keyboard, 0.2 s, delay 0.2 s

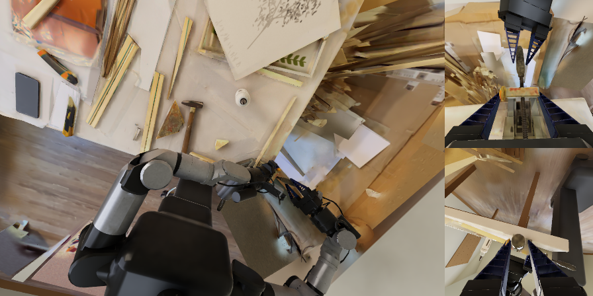R 307 737 -504, -52 70 50, -39 32 -86, 37. L 229 735 -461, 70 63 -33, -43 0 -90, 78. Camera 769, 1 91 -41, 100 -1 0

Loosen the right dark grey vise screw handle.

R> w1 k19 q2 L> x28
